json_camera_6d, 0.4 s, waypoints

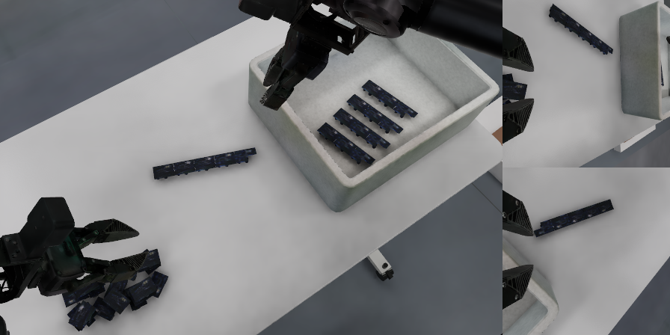R 27 -131 825, -41 35 84, 18 -88 45, 37. L -184 127 765, 63 -2 77, 50 77 -39, 36. Camera 834, 0 -46 -89
{"right": {"position": [0.027, -0.131, 0.825], "rotation": [-0.896, -0.332, -0.295, 0.176, -0.875, 0.451], "gripper": 0.037}, "left": {"position": [-0.184, 0.127, 0.765], "rotation": [0.587, -0.638, -0.498, 0.505, 0.770, -0.391], "gripper": 0.036}}

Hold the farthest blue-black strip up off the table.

{"right": {"position": [-0.058, -0.079, 0.842], "rotation": [-0.909, -0.168, -0.382, -0.029, -0.887, 0.461], "gripper": 0.038}, "left": {"position": [-0.157, 0.103, 0.781], "rotation": [0.636, -0.555, -0.537, 0.360, 0.828, -0.429], "gripper": 0.038}}
